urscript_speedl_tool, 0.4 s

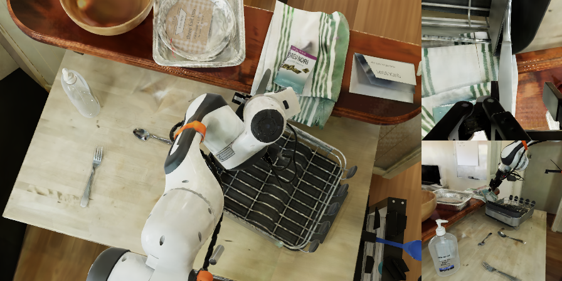R 127 1265 481, 3 88 48, -93 -16 34, 46. Camera 1518, 0 96 28, 100 0 0

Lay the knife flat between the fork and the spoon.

speedl(in_tool([-0.001, 0.000, -0.001, 0.01, -0.01, 0.01]), a=5)
rq_move(116)
